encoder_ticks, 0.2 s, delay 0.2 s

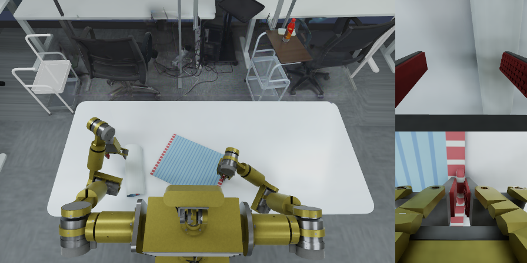R joints -69 98 -153 113 19 -128 -81, 329 -168 18, 0 0 -100, -41 -91 0, 9. L joints -121 -84 107 -116 -25 143 -32, 404 429 104, -2 -1 -100, 0 -100 1, 83. Camera -111 -1 1320, 49 -1 -87, 1 -100 2
1263,3161,312,3332,2267,589,1121,9,668,1088,3270,726,1763,3678,1680,83

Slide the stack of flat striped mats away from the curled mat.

1284,3185,327,3358,2289,533,1137,0,666,1090,3269,727,1763,3676,1682,83
